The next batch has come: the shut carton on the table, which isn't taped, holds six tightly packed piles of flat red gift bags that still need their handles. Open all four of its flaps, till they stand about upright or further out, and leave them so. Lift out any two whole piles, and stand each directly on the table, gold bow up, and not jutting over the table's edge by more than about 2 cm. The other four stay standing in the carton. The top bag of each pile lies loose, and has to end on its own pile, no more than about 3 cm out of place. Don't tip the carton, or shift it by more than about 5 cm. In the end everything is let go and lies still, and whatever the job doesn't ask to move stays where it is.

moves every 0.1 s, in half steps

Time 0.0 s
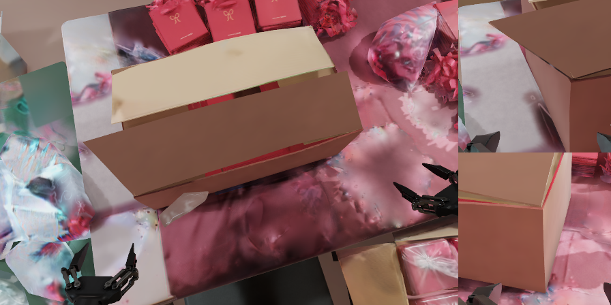C568 R608675310459558570586500551090e661608170 L446673269500558582600501500090e482633129

R501500518502496502460 L495502507502504500460
R502498537503492505460 L489502514504506499460
R507494582509486508460 L474506534509512495460
R507492615513480510460 L464510549513518496460e410504530
R504490636514474511460 L447516562517524495460e389504544
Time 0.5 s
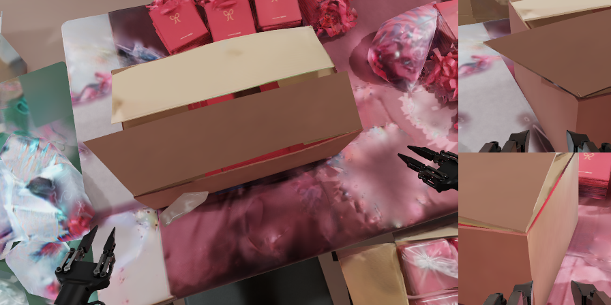C568 R609675326446550568579503561028e670615187 L442673278512550586599499487028e469635135

R496490643514474511465 L442522567517528493464
R476492642514474511481 L439524575519526493480
R457494635514474511500 L446524580519528493495
R435494625515476509500 L456524582519530493500
R423494619513476508500 L460522585519528493500
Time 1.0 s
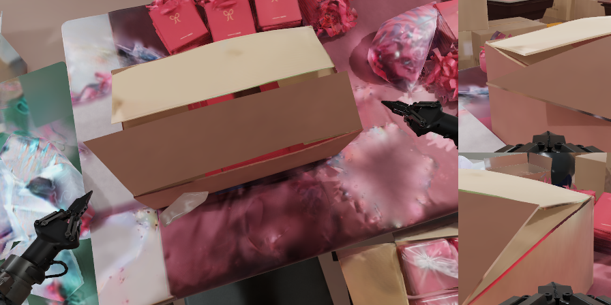C568 R601674355429537560566503575000e680621223 L432676297537532587592499461000e446640155

R417492610513476508500 L467522576515524492500
R424486613513480508500 L473518566515522494500
R441482588511488510500e428594577 L480512547511514496500
R457482562509494510500e432584545 L483510530505506497500
R477490531505498507500 L492506513
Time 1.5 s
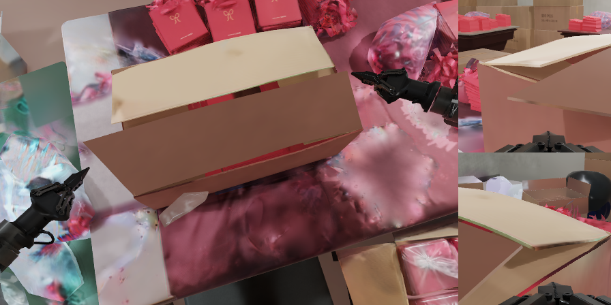C568 R584674376418527550552500586000e668637249 L427679312553520582584501445000e436645178

R491492515 L497502506
R499496504 L500502500
hold
hold
L505502505
L511502510
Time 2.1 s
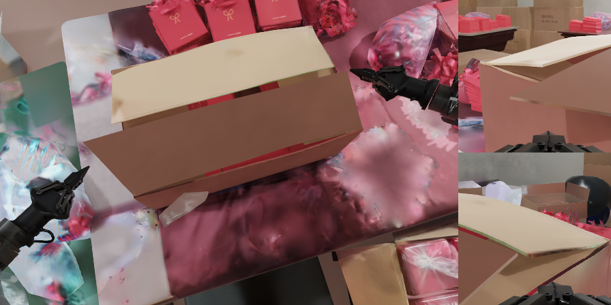C568 R583673377418526550552500585000e666639249 L427679312553520582584501445000e436645179

Re479530494 L521504522
Re471538491 L531504532
R491498505 L540502539
R487506504 L544504542
R472508510 L533468524
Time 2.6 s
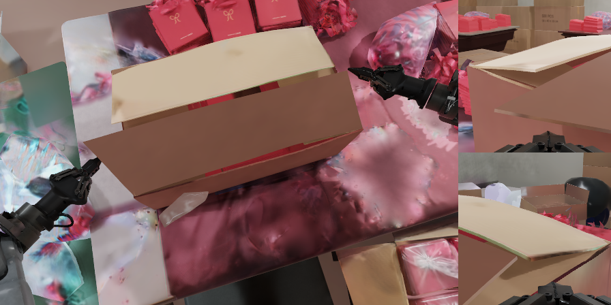C568 R581673379418526551552500585000e662644249 L436679321553520582584500446000e438648182

R459510514e446550509 L520432501
R447510515e433560513 L516412476
R440500522 L525408462502504500500
R440504522 L534422441500512502500
R440508520e449530524 L540430428499516504500
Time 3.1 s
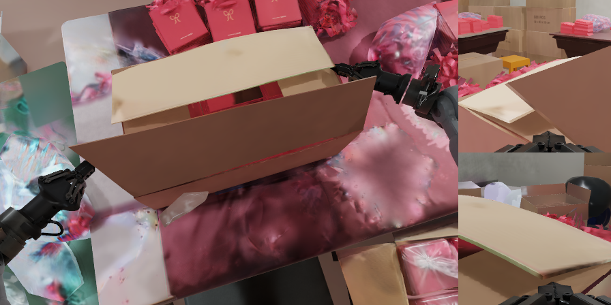C568 R568676383418526550552500585000e651652254 L440661311556522580582500443000e435641172

R454472519e456526521 L544452418495518507500
R468432519 L547466413492522509500
R473406538 L549488413483526515500
R469398554e452504559 L551506415478528523500
R468406572500502498500e435502574 L553524424475528526500
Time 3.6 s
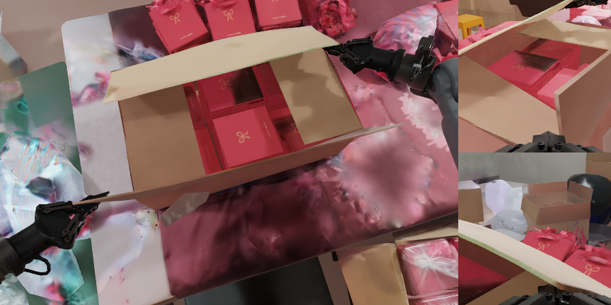C568 R560662391418529550552501585000e643652264 L448660290564542564570501429000e433629160

R464412583498506498500 L554538432475524526500
R462430595497508493500 L552546446481514519500
R461448601494510489500 L550548456486506514500e505474472
R463470601494510489500e406474588 L542536468491502507500e506482477
R464482597495510491500e398474578 L536524478494502501500
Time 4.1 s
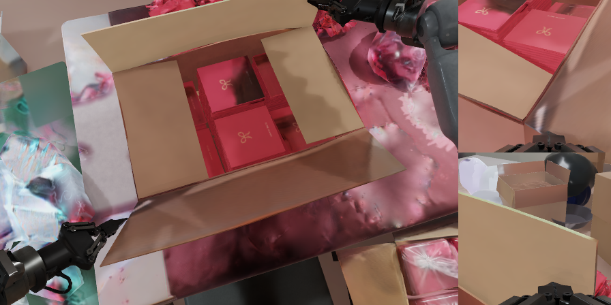C568 R552652415426539554559499581000e629646285 L454670281559560554567502426000e432622155

R468490570492512497500 L524510488
R477492543493510495500 L522504489
R485496518494504497500 L520502489
R491496507e468502507 L520502491
R496500499e473508502 L520500491
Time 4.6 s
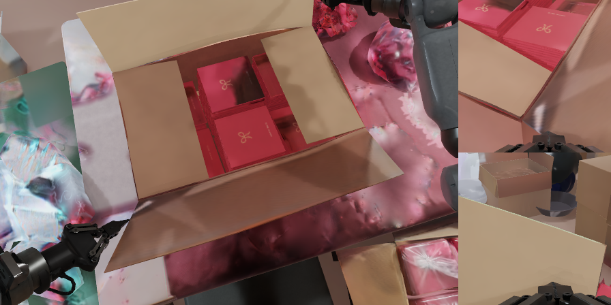C568 R549651423430543557563499578000e619642292 L455671281558560555567502426000e432622154

R494500499 L520500491
R496500497 L520500491
R496502497 L520500491
R496502497 L520500491
L520500491
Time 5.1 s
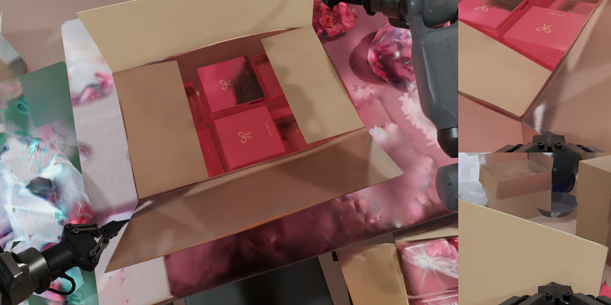C568 R549651423430543557563500578000e618643292 L455671281558560555567502426000e432622154

L520500491
L520500491
L520500491
L520500491
L520500491
R512498490 L509494483501500496500
R524496480 L498488475505496493500
R554496456 L468490460514482486500
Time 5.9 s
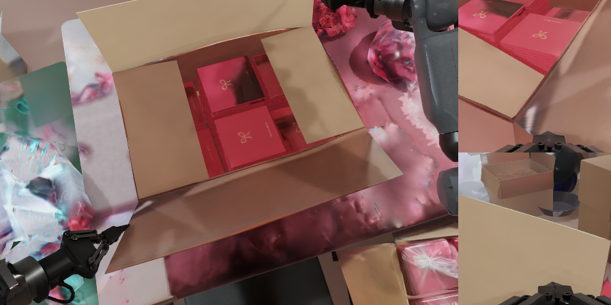C568 R551651419429543556562501578000e620645289 L455669277559555558569502428000e439625150

R577494438e537540445 L444492448522468479500
R593494428e545540437 L462522447524462478500
R591492426 L491546454524462478500
R594494422 L546536479512478486500e596516459
R596494423 L585516504501494496500e553498474
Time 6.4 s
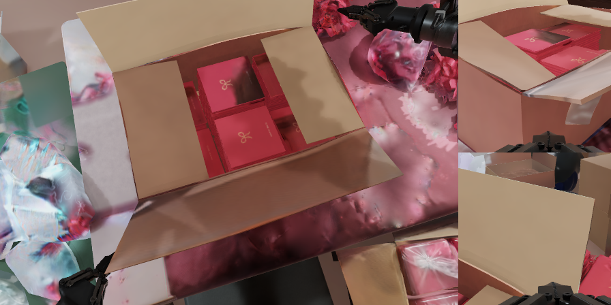C568 R572648400429543556562501578000e633653273 L454675268548535580586500449000e465634135

R596494423 L568462519
R594494422 L529430521
R593496418503498496500 L500422536
R589496415505492495500e580482418 L496426548
R580496410512480492500e592464420 L492436558
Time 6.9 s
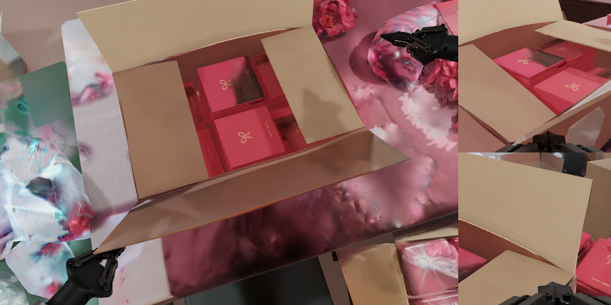C568 R592645379426541553558498582000e650652255 L459660276549536580585499448000e462633137

R573500403516468487500 L486446561
R565502399521462483500 L488440502
R561500401523458484500e578436444 L489428441
R559500400523456486500e577426452 L511410455502502502500
R563506399523456482500 L536390494501504504500
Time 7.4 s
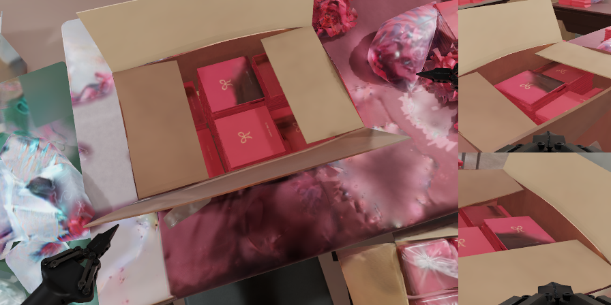C568 R606644351414541530520472594000e668637240 L459641274550535579585500447000e457631139

R559502400523456484500 L567418537505522519500
R555496402523456486500e595340451 L580456566509538532500
R557506400520456479500e590306460 L583484575509544534500e353436589
R553514401518456477500 L577500576509544534500e355410606
R537516425511468484500 L578512578507544534500
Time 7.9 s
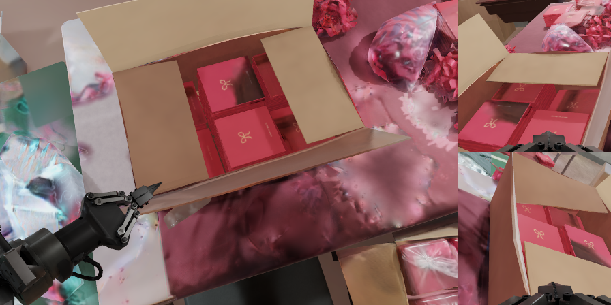C568 R618641328412546508482450585000e684606231 L479633292563545563559525423000e428614160

R526514443506474489500e518384503 L579516584505544533500
R511514467499486492500 L585532587501538529500
R502516486495496495500 L583552589500530526500
R498506498 L580576582493518517500
L580588578490508509500
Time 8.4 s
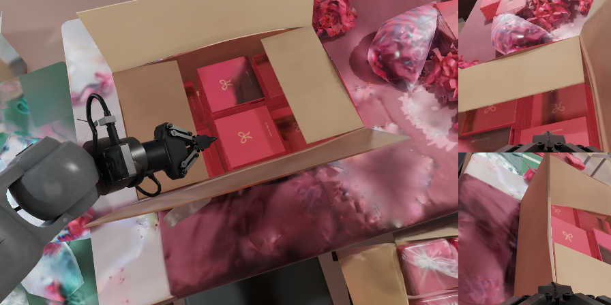C568 R621643322413550501473451583000e687593231 L501642316568557547531536412000e413563210

L581590576491502503500
L582586579492500501500
L582586579492500501500
L582584582492500501500
L578580580492500499500
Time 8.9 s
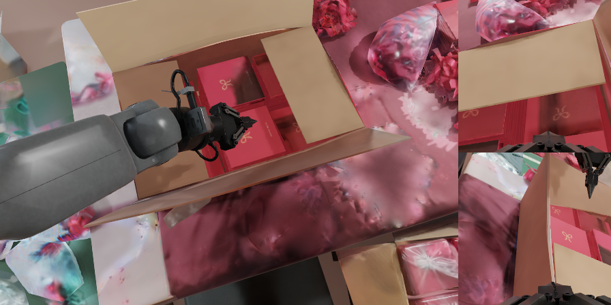C568 R620643322413550501473451583000e687593231 L523664336567561542530529409000e427563250

L574576579494500499500
L553556559
L534536540498498500500
L513516522
L505506507
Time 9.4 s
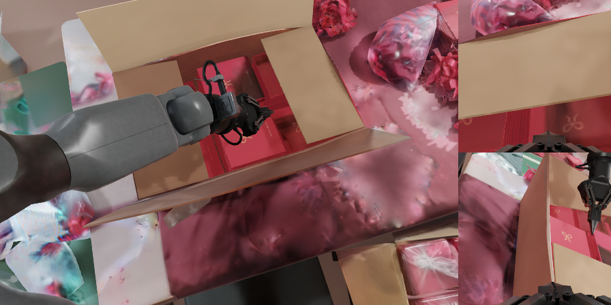C568 R620643322413550501473451582000e687593231 L533674346568562540531526409000e438571265

hold
hold
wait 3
L508506503
L515514505
L533532510
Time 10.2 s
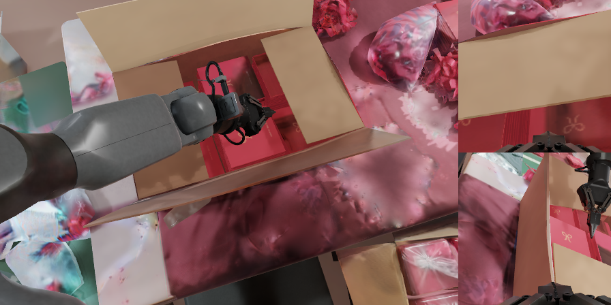C568 R620643322413550501473451582000e687593231 L536677348567562541531526409000e440573267

L544546515
L554556517
L557558522
L559560522
L559560524
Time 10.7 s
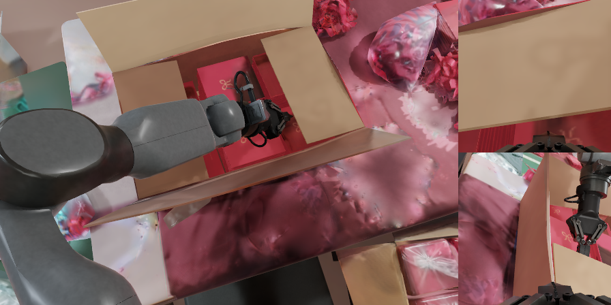C568 R620643322413550501473451582000e687593231 L548689352568562540531526408000e450584276

L532492515
L507424507
L504382511e467446478
L518382503e473450479
L545384510
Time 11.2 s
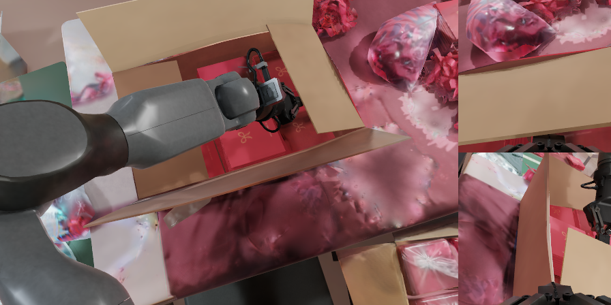C568 R620643322413550501473451582000e687593231 L554672355567562541532526409000e450578276

L564388519
L597416526509506493500
L614442535514506488500
L620484532519508485500e557564536
L622508534523508484500e559592534
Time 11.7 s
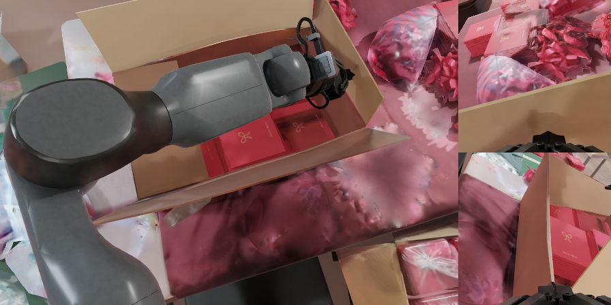C568 R620643322413550501473451582000e687593231 L580657362574551544529534411000e460578281

L608544524514504488500
L594556518510504491500
L501516494
L414474471
R484492497498500498500e500490500 L373446469500498502500e377464447
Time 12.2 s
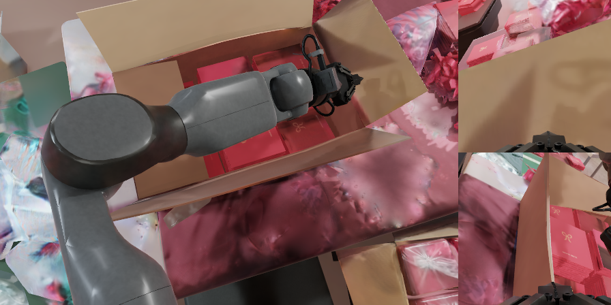C568 R620642323413550501473451583000e687593231 L582660362577545546530538412000e460586281

R468484497496500497500e500490500 L389446449e384468440
R430468492489500492500 L393450436493500503500
R402454494486502488500 L388454433491498507500
R375450497490498488500 L388458427488500508500
R368460502489498490500 L387464426487498508500
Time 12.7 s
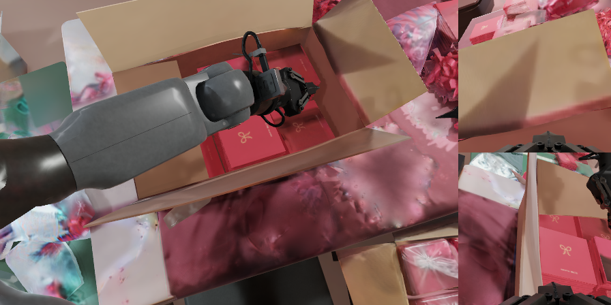C568 R602635323417556499473462588000e686591234 L554650348574551543530533410000e436576265

R361482509491496490500 L386462428488498508500
R360500515494496489500 L385464426486498510500
R360510515493496491500 L387464424486496510500
R360514515493496491500 L387462424488496508500e442486383
R363528520493496491500 L392466417487498508500e449498380
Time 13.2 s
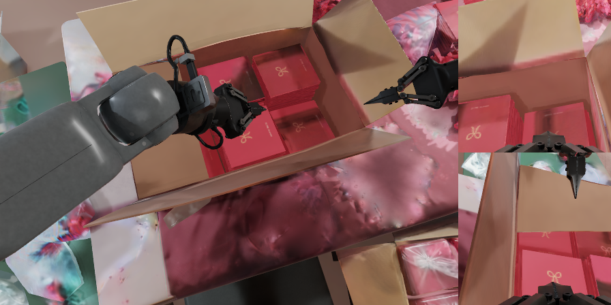C568 R568634329422562496472471592000e682587257 L523641330568563538531523408000e418568237

R364534524495496493500 L397468414485498506500
R373550532495496495500 L404470405485498506500
R380560539497496495500 L405474399485498506500
R385570544 L415474399485500506500
R387572544 L421476402485498504500
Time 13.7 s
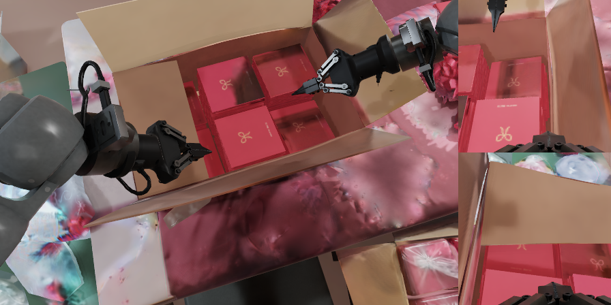C568 R537645340424565494471474592000e665584285 L497634304563572528531510405000e410572205

R389576546 L445482430491498503500
R389576546 L466488458496500501500
R387576546 L487494480
R387576546500498498500 L494498497
R393572545 L498502500
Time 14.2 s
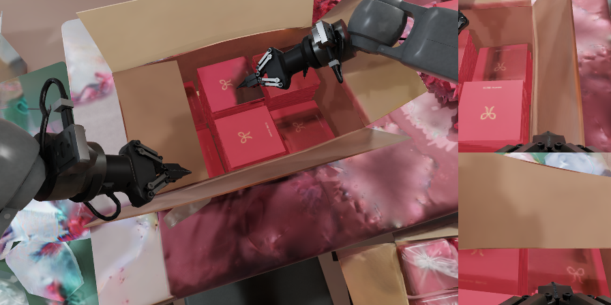C568 R507665356424565494470474592000e638591306 L488632294563574525532505405000e409578193

R398568542
R424550530
R449534516
R476516508
R494506501
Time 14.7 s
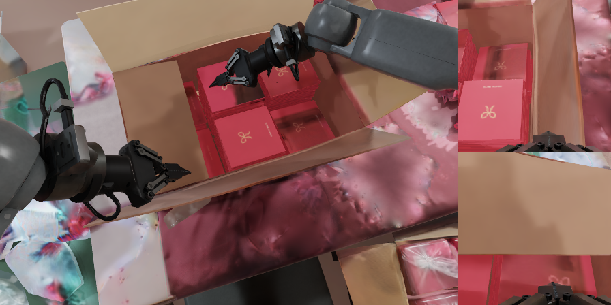C568 R493674362424565494470474592000e621596312 L488632294563574525531506405000e409578193

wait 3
R494508497
R485516495
R463536490
R450550486
R439562478
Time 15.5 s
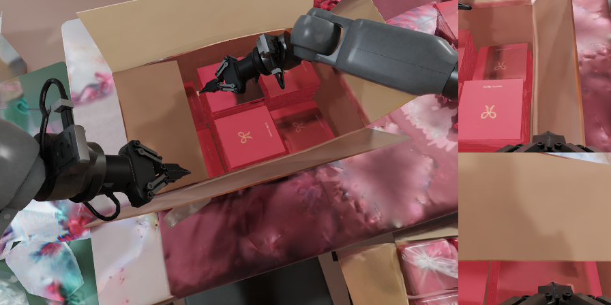C568 R487679361424565494470474592000e616599313 L488632294562574525531506405000e409578193

R433566477
R431568476
R431568476
R458496483
R484426489
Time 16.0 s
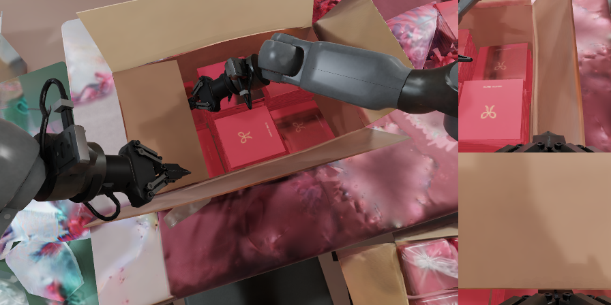C568 R473690355425566493469475592000e602606313 L488632294563574525531506405000e409578193

R488374498
R479364490
R457372465502496511500
R440380447503494517500 Le502488500
R419416428504490523500 Le502486500
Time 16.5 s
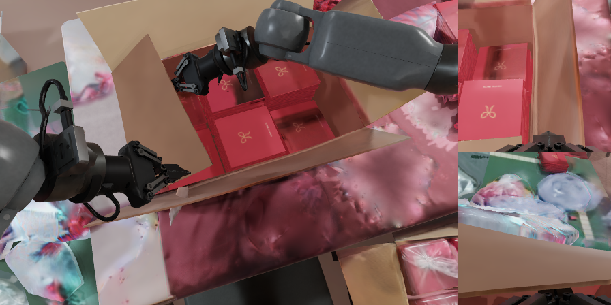C568 R465663350422562493470473591000e606595315 L488632293563574525531506405000e410577193

R402442417505488529500
R397490400503488531500
R395522389503486533500
R409558402500488522500
R422580420498492512500
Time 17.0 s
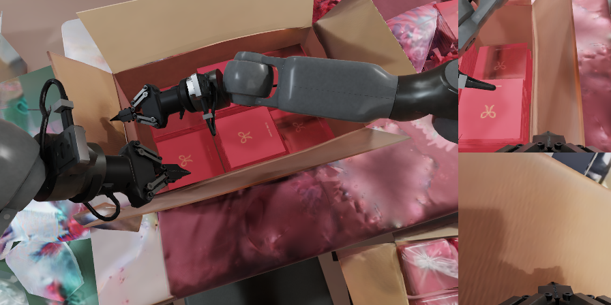C568 R439661329408538488472460587000e598606313 L488632293562574525531506405000e410576193

R504532466499496504500
R580486497
R624460537501502496500
R632460548499504494500
R635474541496504487500
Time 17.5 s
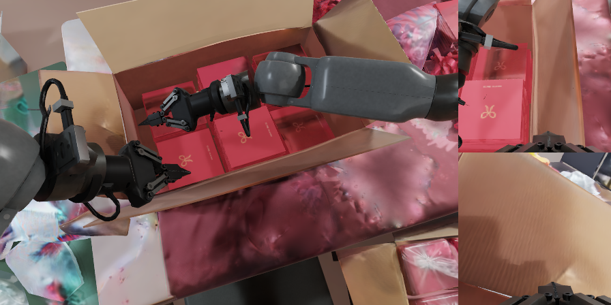C568 R460659329410541485469463587000e613604312 L488632294563574525531506405000e410576193

R639486541495506481500
R641498542494508477500
R641506540492508472500
R640508537490506472500 L502506514498500502500e503472519
R639504539492506472500 L503512529e504456539
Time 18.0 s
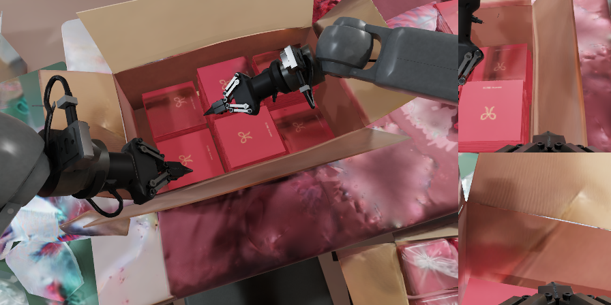C568 R491660335420557484465477591000e633593308 L489632294563574524531505405000e410574195

R639506541492508472500 L502528563495498507500
R638506537492508472500 L503540592492498509500
R638506537492508472500 L505556602490500509500
R639506539492508472500 L505566606490498509500
R631526540494508475500 L506588588493498507500
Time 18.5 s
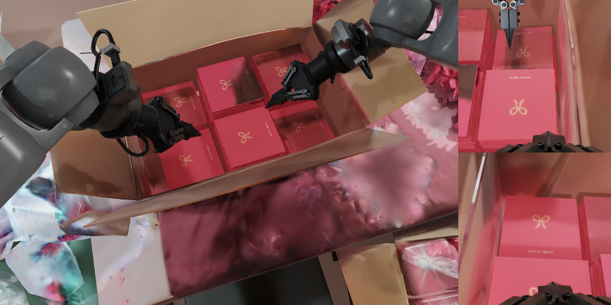C568 R526664342436575481466494594000e646584302 L492643316558579520531501405000e416559224

R620546536494508477500 L506602572495498505500
R584578522496504485500 L505618545
R550598514499502494500 L507624530
R528586501 L505622519
R518562499 L508618515
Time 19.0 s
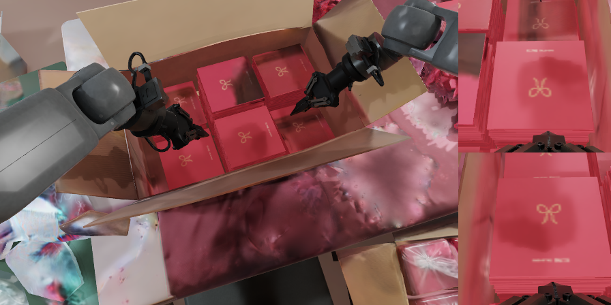C568 R544682347444581481468501595000e648587300 L495674329556581519531501405000e422568245

R504526501 L504584513
R504512499 L499556506
L497524508e499520506
L498510502e496514497
hold
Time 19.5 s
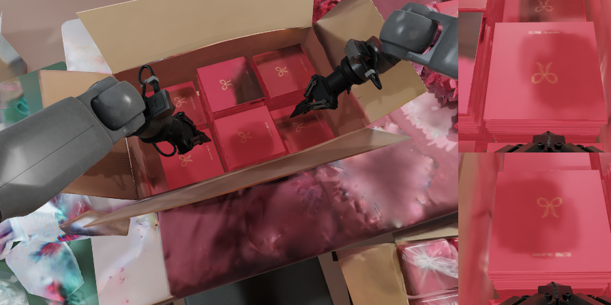C568 R545684347444581481468501595000e648588300 L496684331556581519532500405000e424574250

L496502499
L496502497
L496502497
hold
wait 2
R496510499504500501500 L504512503
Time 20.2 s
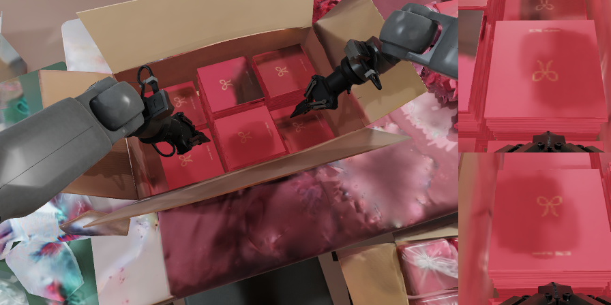C568 R545685348444581482468500595000e648589300 L495684331556581519532500405000e424575250

R494522499506500501500 L508526503
R489548492508500503500 L515550507
R487568496512500504500 L518568511
R490570486506500503500 L517570507
R488562486 L513562506
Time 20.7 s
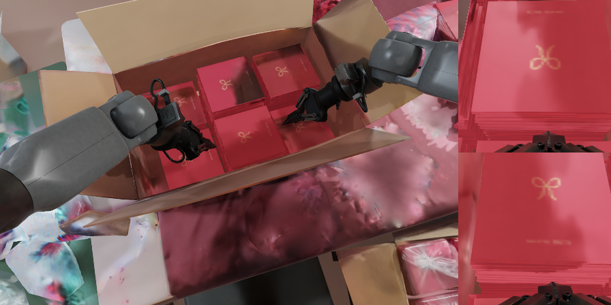C568 R542696347442580488469492595000e648593300 L499697332556581518532500405000e427582255

R480536489 L519534509
R472514487 L526512512
R465496488 L530494515
R466488486 L531490511
R477488492 L521492508
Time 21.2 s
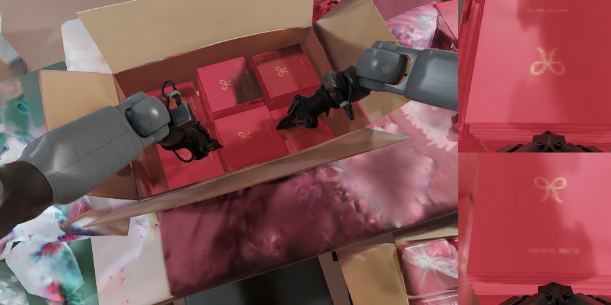C568 R538701345443581488469492595000e644595302 L503701334554582518532500405000e430584259

R481488493 L519492507
R481488493 L519492507
R481488493 L519492507
R481482493 L517484505
R481474491 L518476503
R482454489 L520456501
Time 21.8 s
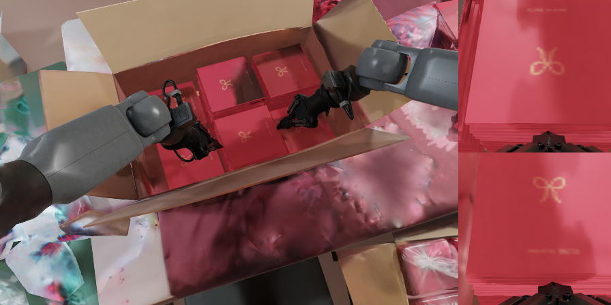C568 R538701345444582488470493595000e644595302 L503701333554582518532500405000e430584259

R484436487 L520438501
R483400491 L520404501503502494500
R483372491 L522378502503502494500
R480354497503498509500 L521362506505502493500
R480350497502498512500 L522358504506502491500e477456456
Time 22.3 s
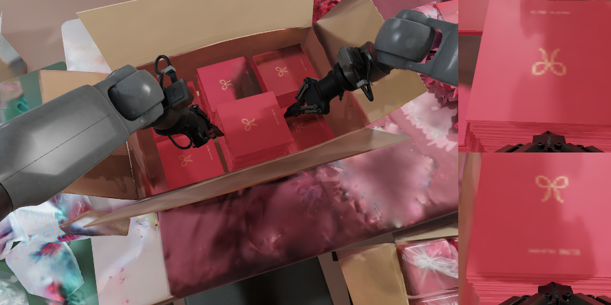C568 R538677344443581488470493595000e651586299 L503676332555582518533499406000e426572252

R481348495499496516500 L522358504508502487500e475464453
R483348495497496518500 L523356506509504483500
R484348489497498518500 L525356498507504483500
R485348483497496518500 L523354494509502483500
R486352471497494520500 L527358482509502481500
